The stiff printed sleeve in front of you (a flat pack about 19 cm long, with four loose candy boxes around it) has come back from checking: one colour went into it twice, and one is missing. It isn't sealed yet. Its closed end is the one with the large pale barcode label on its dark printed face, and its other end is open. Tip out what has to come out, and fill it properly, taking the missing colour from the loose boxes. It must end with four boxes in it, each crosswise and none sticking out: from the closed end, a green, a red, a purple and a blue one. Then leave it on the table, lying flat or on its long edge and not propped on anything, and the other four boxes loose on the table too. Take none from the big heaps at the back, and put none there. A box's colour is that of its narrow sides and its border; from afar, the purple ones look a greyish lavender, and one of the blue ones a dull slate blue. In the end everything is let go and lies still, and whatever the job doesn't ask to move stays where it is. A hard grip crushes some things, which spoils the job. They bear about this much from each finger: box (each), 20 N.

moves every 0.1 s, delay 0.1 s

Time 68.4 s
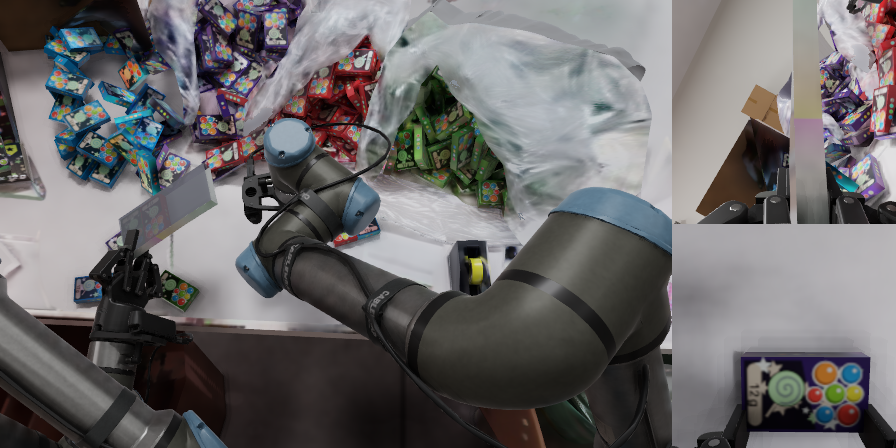C564 R484750371500600500491500600073 L418714355510491599549587503023

R501501502
R501502501
hold
hold
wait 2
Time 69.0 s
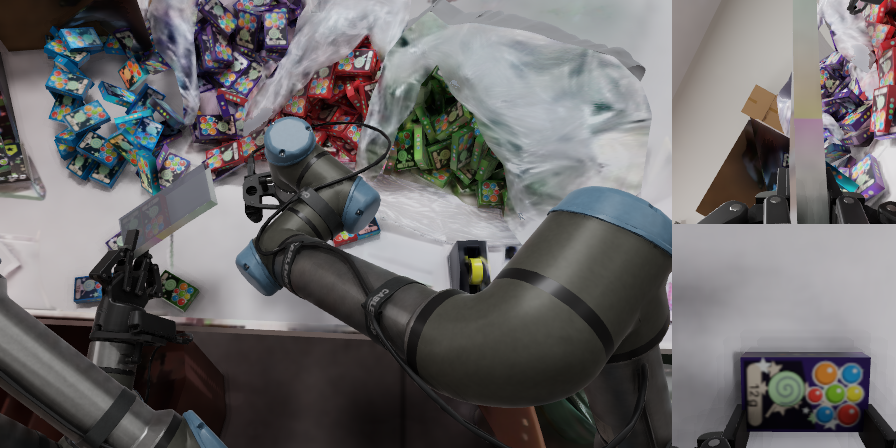C564 R485750371500600500491500600073 L418714355510491599549587503023

hold
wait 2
R500500500500500500514
R500500500500500500514
R500500500500500500514
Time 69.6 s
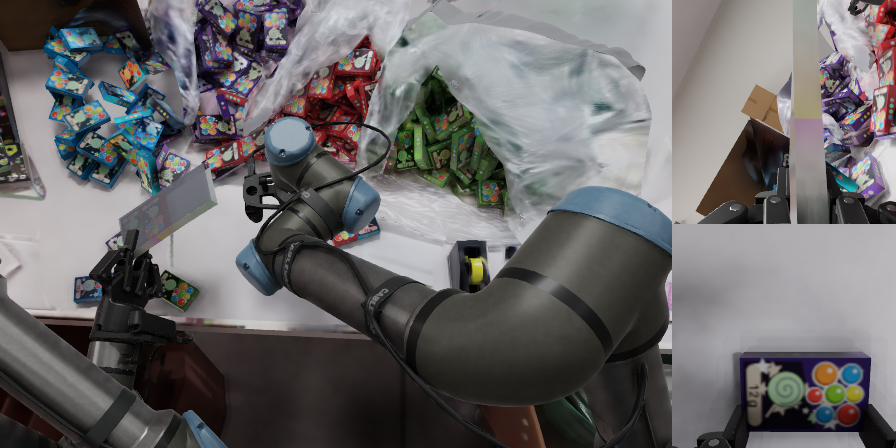C564 R485750371500600500491500600079 L418714355510491599549587503023

hold
hold
hold
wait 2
R500500500500500500485
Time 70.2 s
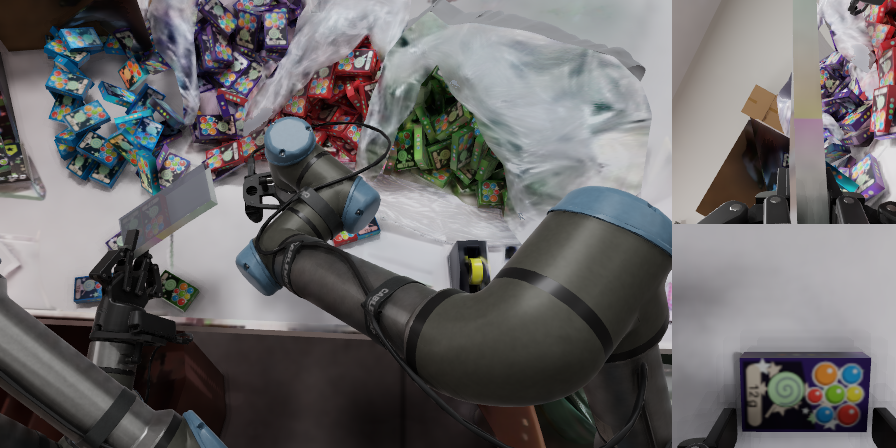C564 R485750371500600500491500600087 L418714355510491599549587503023

R500500500500500500485
R500501500500500500486
hold
hold
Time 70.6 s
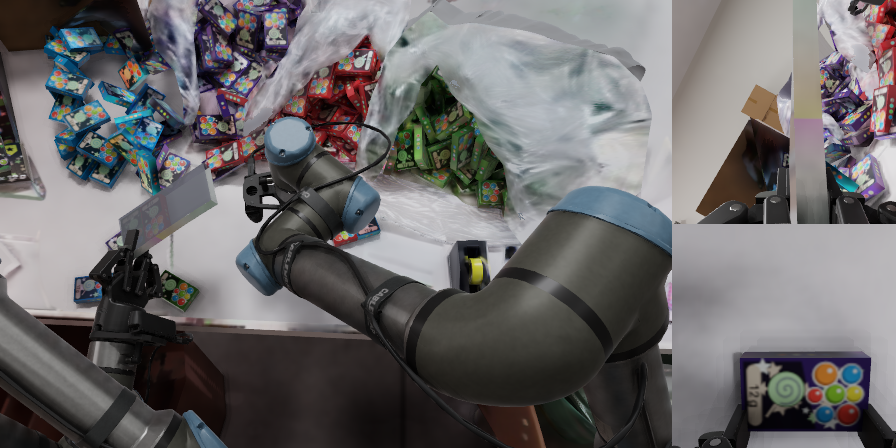C564 R485750371500600500491500600072 L418714355510491599549587503023

hold
hold
R500500500500500500515
R500500500500500500515
R500500500500500500515
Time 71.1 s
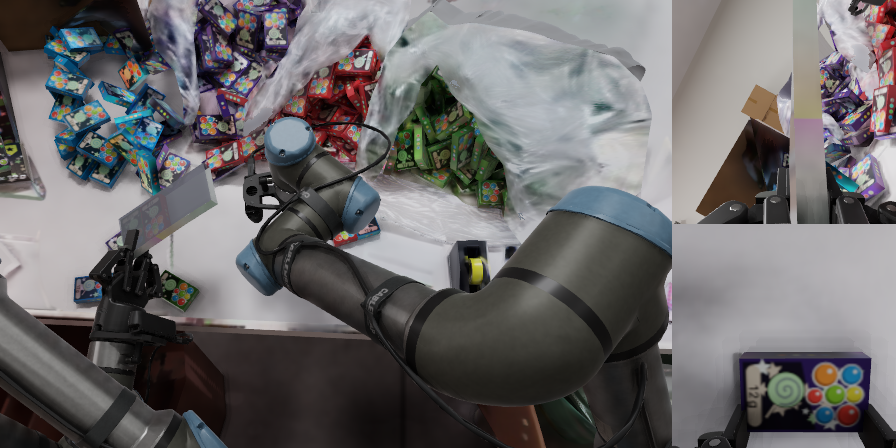C564 R485750371500600500491500600079 L418714355510491599549587503023

hold
hold
hold
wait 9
R500500500500500500483
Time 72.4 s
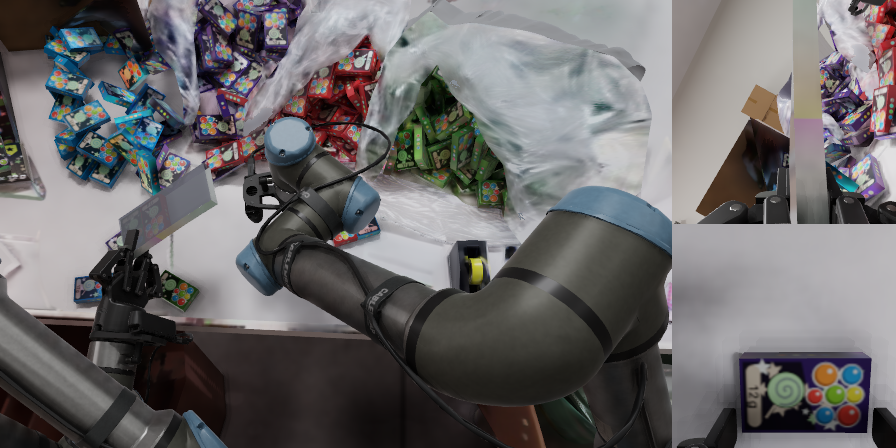C564 R485750371500600500491500600087 L418714355510491599549587503023

R500500500500500500483
R500500500500500500483
hold
hold
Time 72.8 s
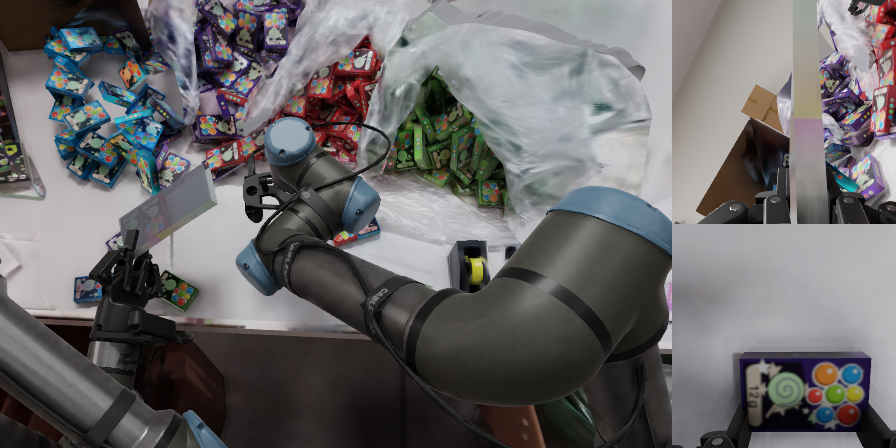C564 R485750371500600500491500600071 L418714355510491599549587503023

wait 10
R501489500
R503477501
R505457503499499499500
R507445505499498498500
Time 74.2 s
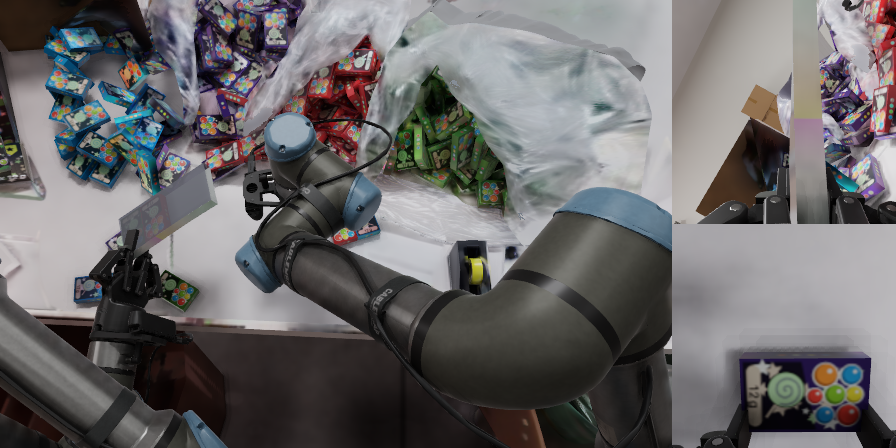C564 R486746371501600500491500600071 L418714355510491599549587503023

R509434506498495494500
R512430506498492490500
R513428507497489487500 L510500501
R513428507496488486500 L520501502
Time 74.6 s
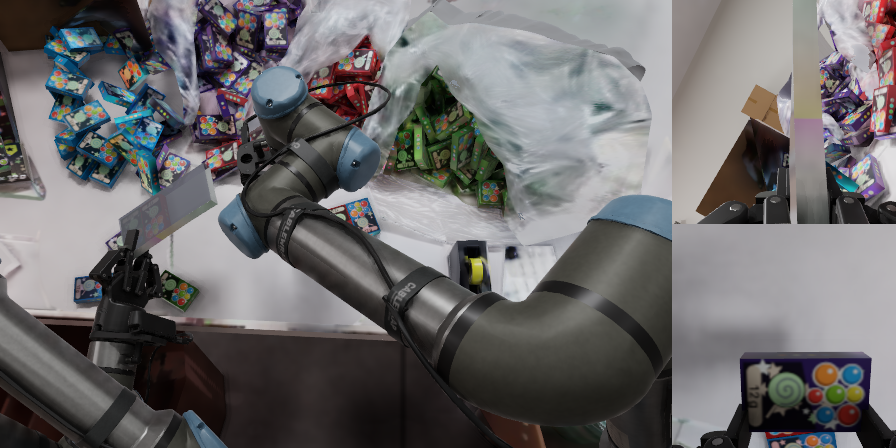C564 R489723373510599497484505599071 L418714355510491599549587503023

R509437506496490488500 L535502503
R506445504497492490500 L541503503
R497462499498495495500 L547504504
R490469497499497498500 L546504504
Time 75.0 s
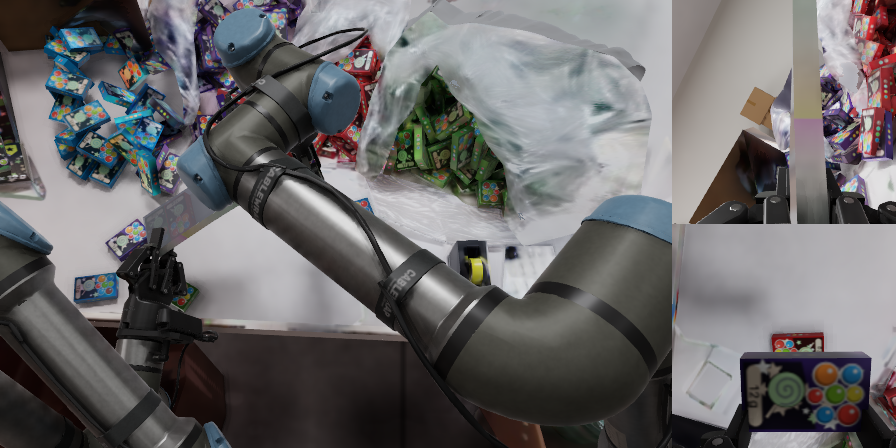C564 R493701375525597494474512596071 L430715356510491599549587503023

R490484497 L540504504
R495493498 L532503503
L517502502
L507500500
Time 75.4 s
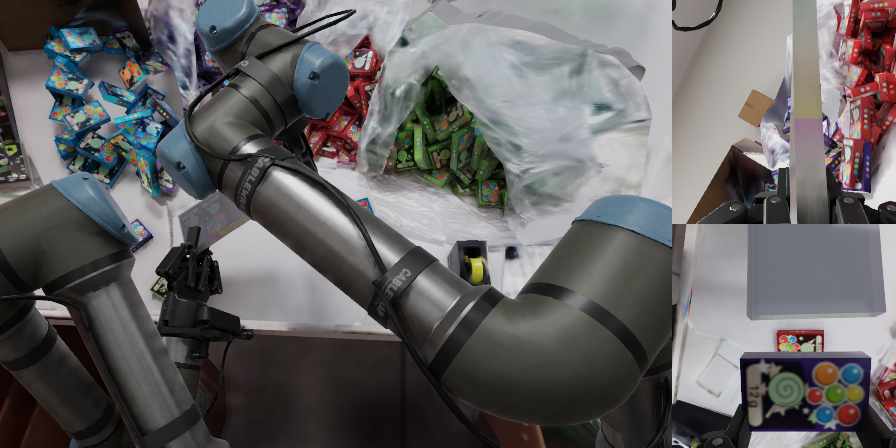C564 R490696375526597494472513595071 L444716357510492599549587502023

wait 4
R497503503499499501500
R494506506498498502500
R492507505499498502500
R493506501
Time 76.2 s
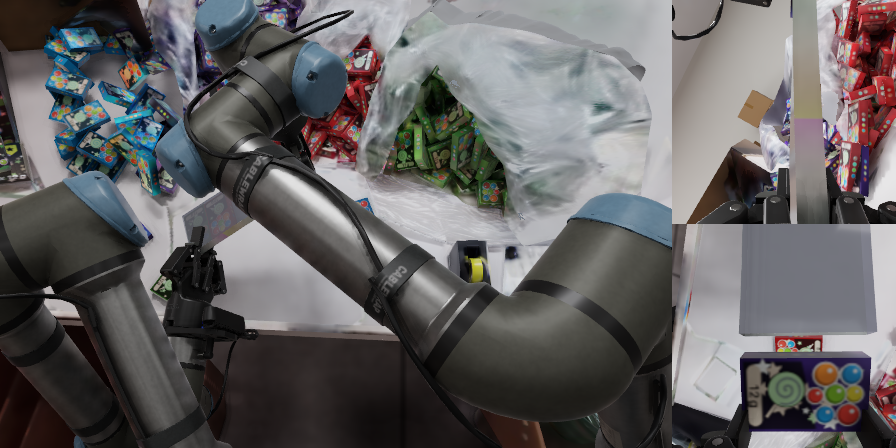C564 R489697375524597493471514595071 L445716357510491599549587503023

R495505498
R496505498
R497506499
R496506499
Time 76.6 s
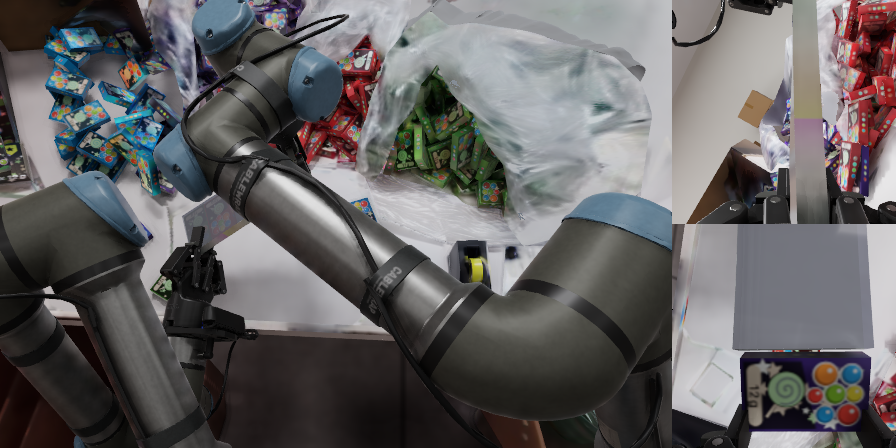C564 R487699375524597494470513595071 L445716357510491599549587503023

R495503499501499495500
R495500498502499490500
R494497499504498486500
R493497499505498486500
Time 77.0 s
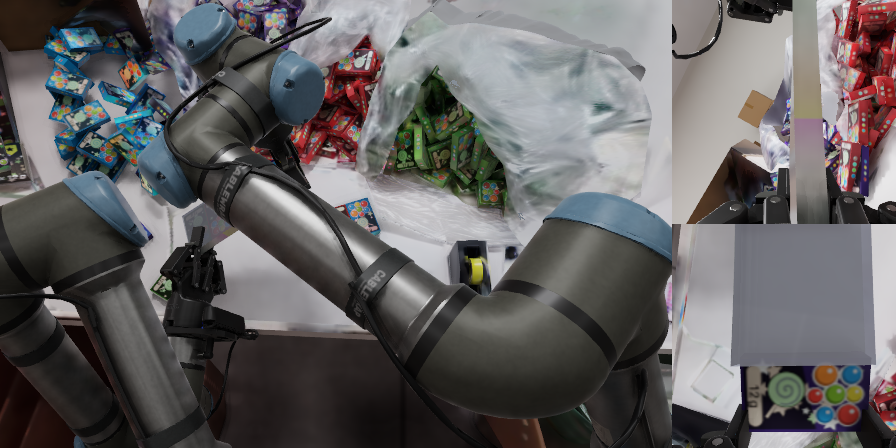C564 R485699374531595496470514594071 L445716357510491599549587503023

R490499498505498487500
R489501496504498488500
R489503496502499492500
R489504497501499494500
